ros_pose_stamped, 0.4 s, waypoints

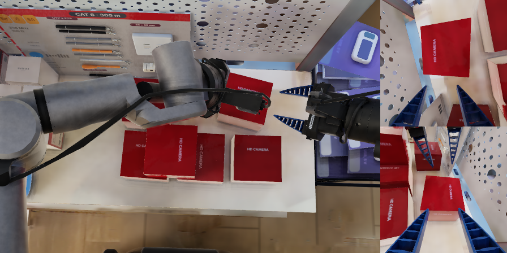R 426 -210 131, 27 78 -56, 96 -21 17, 51. L 455 -63 134, 25 -31 -92, -92 21 -33, 51. Camera 198 -8 994, 19 1 -98, 4 -100 0
right_pose: {position: {x: 0.4261, y: -0.2100, z: 0.1306}, orientation: {x: -0.662, y: -0.584, z: -0.409, w: 0.229}}
right_gripper: {position: 0.0509}
left_pose: {position: {x: 0.4555, y: -0.0634, z: 0.1336}, orientation: {x: -0.594, y: 0.778, z: -0.206, w: 0.005}}
left_gripper: {position: 0.0506}

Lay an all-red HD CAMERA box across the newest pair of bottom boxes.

right_pose: {position: {x: 0.4300, y: -0.2080, z: 0.1251}, orientation: {x: -0.660, y: -0.586, z: -0.410, w: 0.229}}
right_gripper: {position: 0.0501}
left_pose: {position: {x: 0.4599, y: -0.0626, z: 0.1275}, orientation: {x: -0.596, y: 0.777, z: -0.206, w: 0.004}}
left_gripper: {position: 0.0497}
